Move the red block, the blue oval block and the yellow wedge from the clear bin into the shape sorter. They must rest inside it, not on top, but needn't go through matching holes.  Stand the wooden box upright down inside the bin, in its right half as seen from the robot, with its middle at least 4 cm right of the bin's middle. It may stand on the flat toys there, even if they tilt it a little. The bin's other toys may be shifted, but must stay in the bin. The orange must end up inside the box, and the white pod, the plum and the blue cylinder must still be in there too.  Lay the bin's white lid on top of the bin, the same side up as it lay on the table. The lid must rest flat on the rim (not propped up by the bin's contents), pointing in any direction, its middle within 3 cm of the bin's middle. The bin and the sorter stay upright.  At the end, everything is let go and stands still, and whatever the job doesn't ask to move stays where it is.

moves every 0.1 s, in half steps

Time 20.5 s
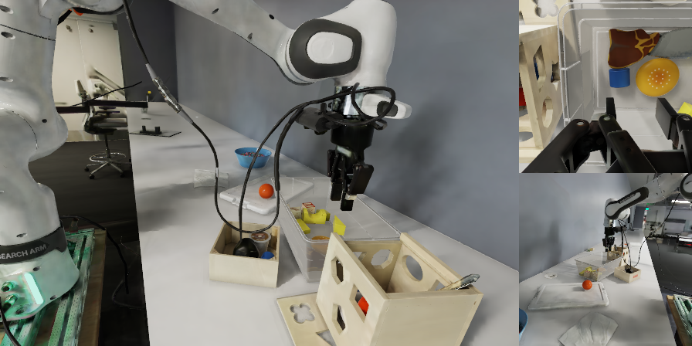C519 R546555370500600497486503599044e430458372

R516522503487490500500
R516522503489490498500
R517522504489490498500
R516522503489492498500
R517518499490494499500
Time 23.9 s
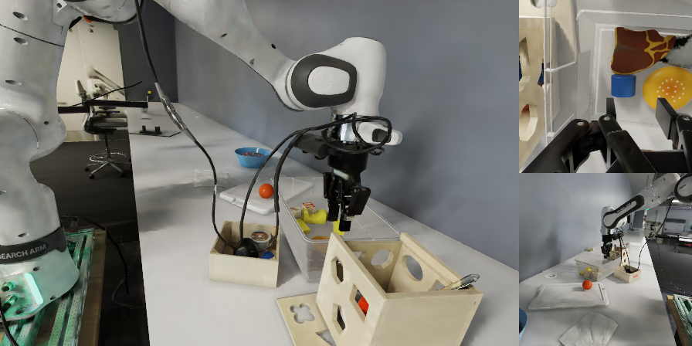C519 R547569370499600490480509598043e435462374

R508582488
R506570490
R506560490
R506554490
R505536491
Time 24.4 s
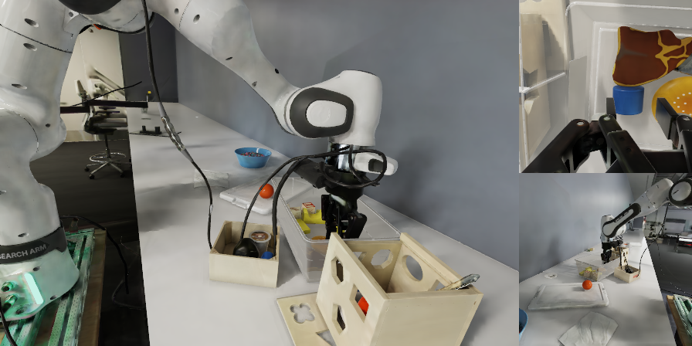C519 R547581369499600490480509597043e439465374

R505532491
R505526491
R505526491
R505526491
R505526491
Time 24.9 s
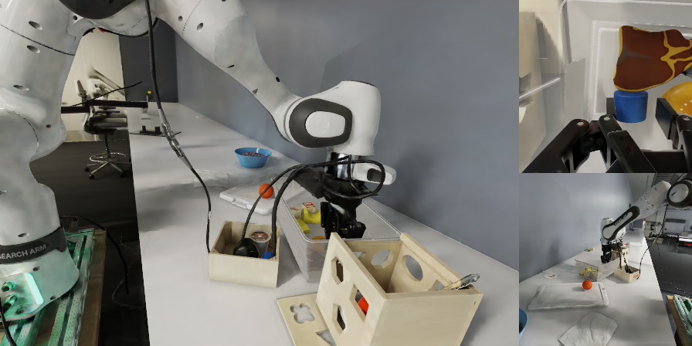C519 R547585369499600490480509597043e441467374

R505526491
R505526491
R504520493
R504514493
R504510493
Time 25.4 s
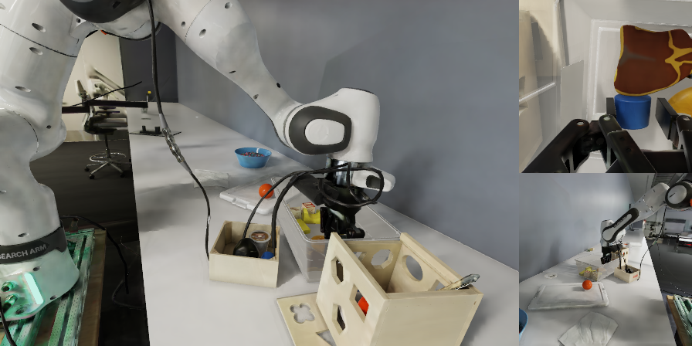C519 R547588369499600490480509597043e442468374

R504506493
R504506493501500496460
R502506494503500497460
R500504497501500498460
R499502502501500498465
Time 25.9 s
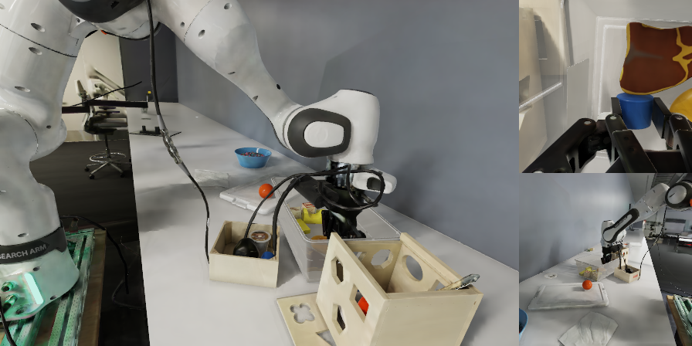C519 R548588367501600490480510598034e442468374

R497502503502500501465
R497502503502500501465
R496502505
R496502505
R496502505
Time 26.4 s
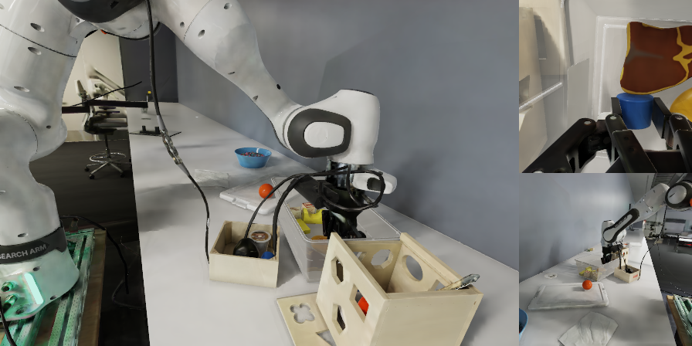C519 R548588368501600491480509598034e441467373

R496502505
R497502503
R497502503
R497502503
R497502503
R497502503
R497502503
R496502502
R496502502
R496502502
R496502502
R496502502
R496502502
R496502502
R496470505
R496438507
R496390510
R501346508
R505322494504512495490
R506360490505512494490
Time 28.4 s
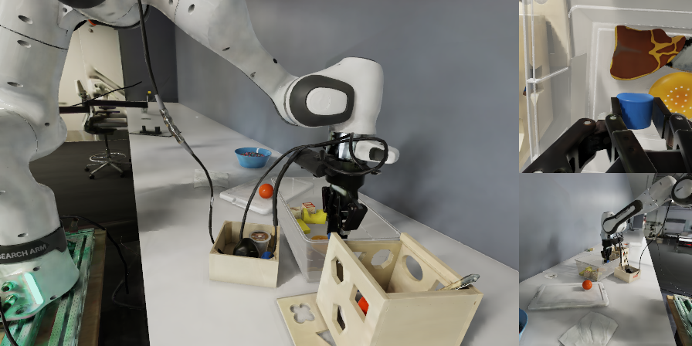C519 R547572370500600492481508598034e436463373

R507370482511522494490
R509392462517532493490
R514398446522544493490
R516404429525550492490
R517408422525552492490
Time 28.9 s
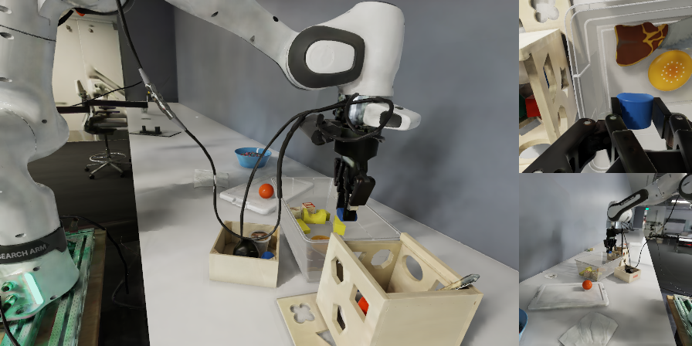C519 R547556363503600503501497600034e430459370

R518416418526552491490
R519422416526552491490
R517440441519538493490
R517446438518536494490
R519448435521538494490
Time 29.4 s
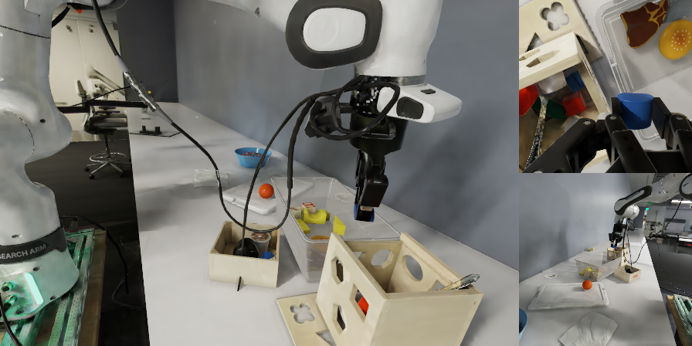C519 R549549350509598515526483595034e428458365

R518452442517532496490
R521454433517532496490
R522460435515530495490
R524464439515530495490
R524468444512526495490
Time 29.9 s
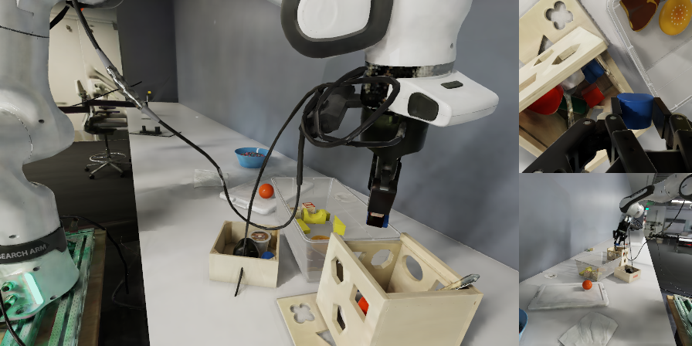C519 R549545339515596522542473587034e428458361

R522472459508520497490
R524474466507516498490
R523474470507514498490
R523474470507512498490
R523476467507512498490
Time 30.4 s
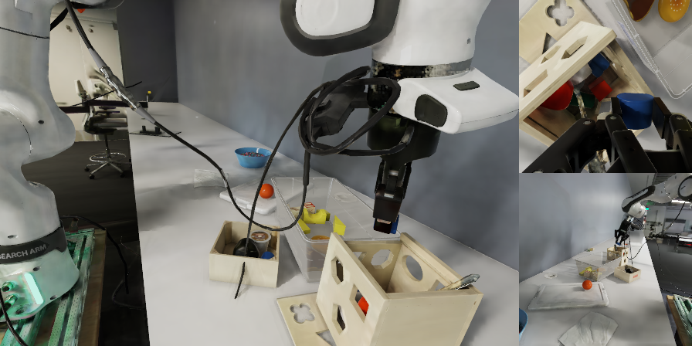C519 R550544334517595525548470582034e428458360

R522476466505512497490
R522476469505512497490
R522476469505512497490
R521476476504510498490
R520476480504508498490
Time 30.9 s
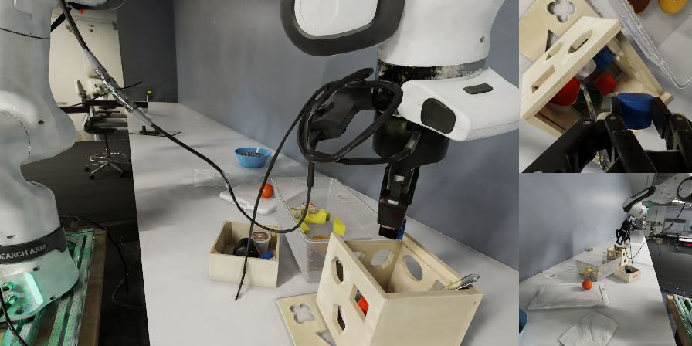C519 R550544331519595526551468579034e429459359

R520476486501506498490
R519476487
R519476487
R518476489
R516480490
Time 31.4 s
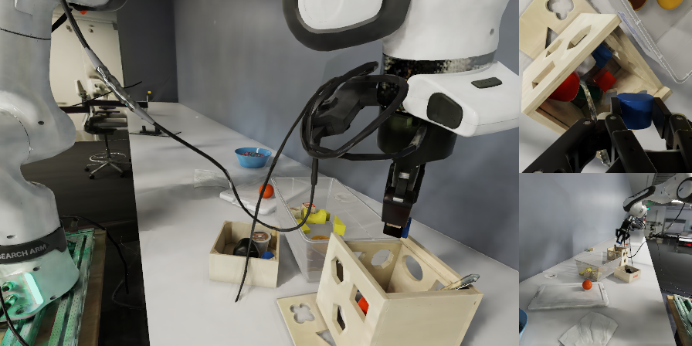C519 R551542330520594527553467578034e429459358

R512486495
R507494498
R504500501
hold
hold
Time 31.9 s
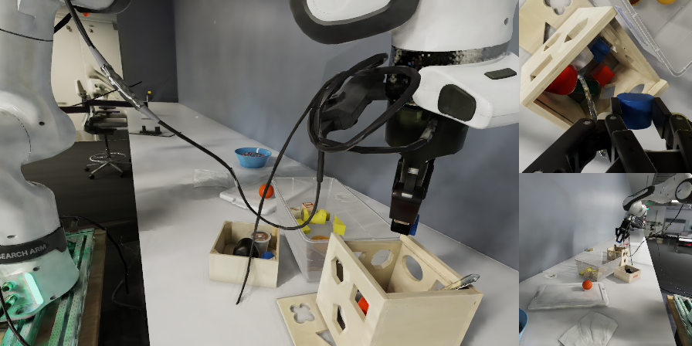C519 R553541329520594526553467578034e431460358

hold
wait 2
R500526513
R503552527
R502552525
R506572524
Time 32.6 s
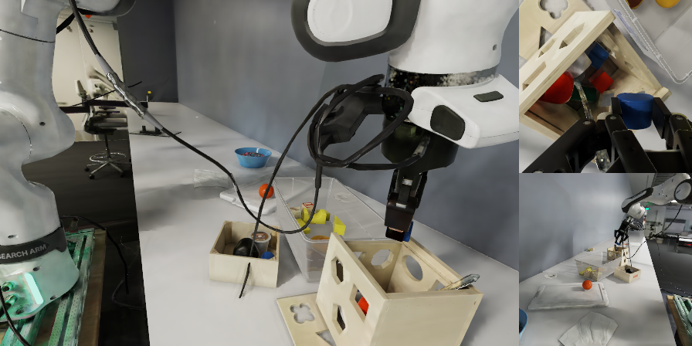C519 R553546332519594527553467578034e432461359

R508582518
R507580514
R507582514
R507578514
R505570512500496494490
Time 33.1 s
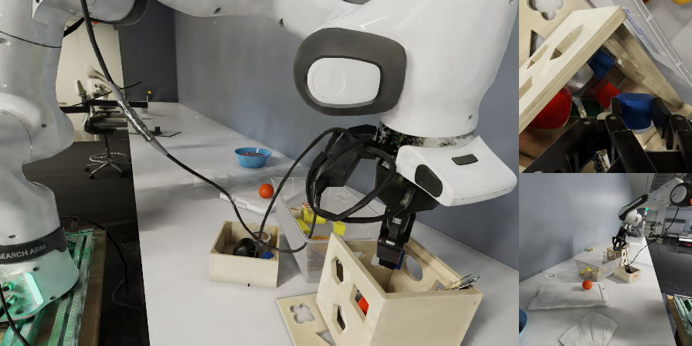C519 R555560334518595527555467577034e436464359

R505560510500496494490
R503550508500496494490
R502540507498496493490
R502532507497496495490
R500528506497496495490
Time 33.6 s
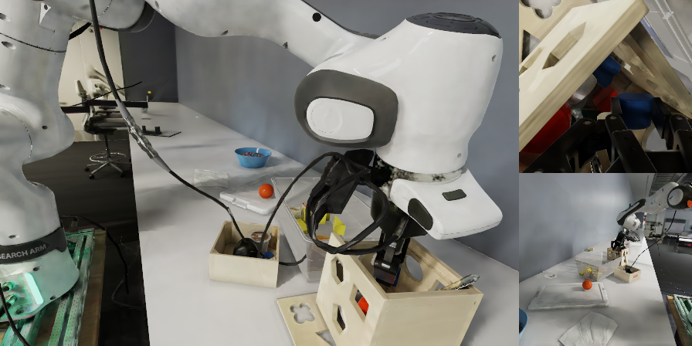C519 R556568336518594527555467577034e439466359

R499524507498496496490
R499524507500496494490
R500526506500496494490
R500522506498496493490
R499518504497496495490
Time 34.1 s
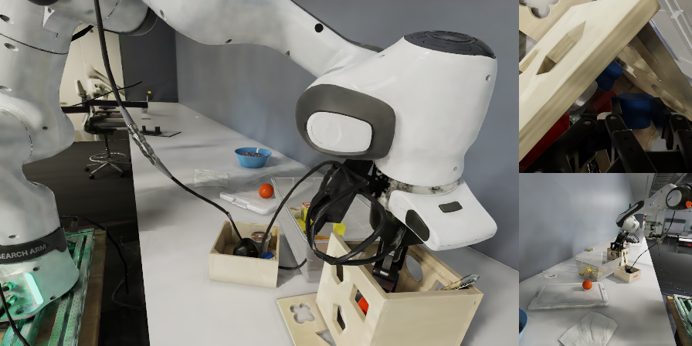C519 R556571336518594527555467577034e440467359

R497512503497496495490
R497508503497496495490
R496506502498496496490
R496506502498496496514
R495504503498496496511
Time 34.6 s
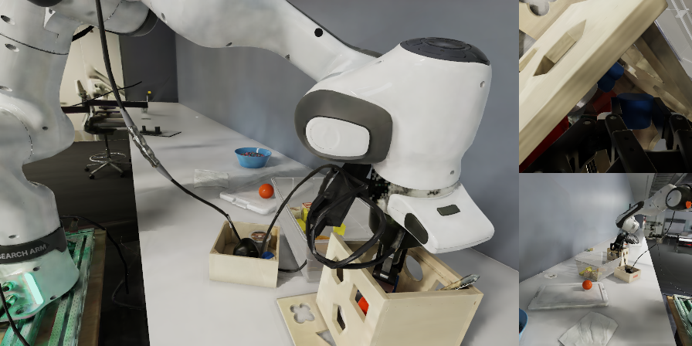C519 R557573336519594527554467577037e440467359

R496502502500496497511
R494498500500498497506
R493494502
R492494503
R493494505
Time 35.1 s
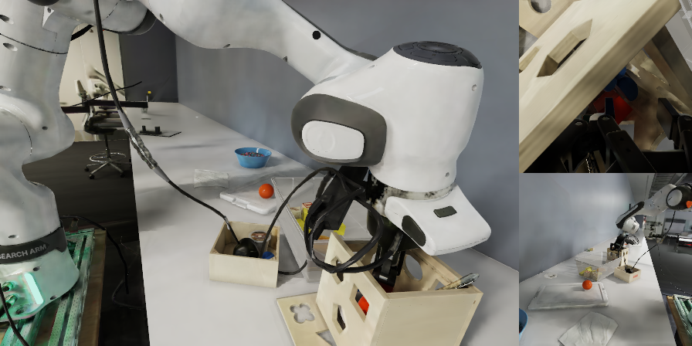C519 R557573336520594526553467578045e440467359

R495496503
hold
hold
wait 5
R497468495
R494436489
